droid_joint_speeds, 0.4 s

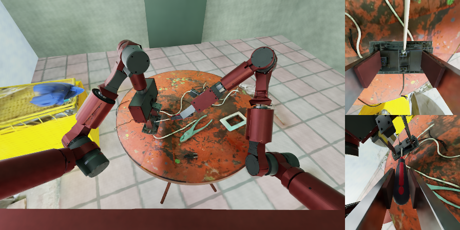R joints 149 -102 -85 -77 42 125 -18, 494 -47 150, -5 69 -72, 79 -41 -45, 19. L joints -134 -111 130 -88 -29 126 39, 520 83 81, -5 -15 -99, -98 19 2, 60. Torso joints 414. Base. Head 0 49. Camera 94 0 590, 67 0 -75, 0 -100 0

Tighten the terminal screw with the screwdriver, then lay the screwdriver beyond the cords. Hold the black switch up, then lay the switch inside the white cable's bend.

[-0.02, -0.06, 0.25, 0.18, -0.05, 0.05, 0.44, 1.00, 0.00, 0.00, 0.00, 0.00, 0.00, 0.00, 0.00, 0.79, 0.000, 0.000, 0.000, 0.000, 0.00, 0.00]
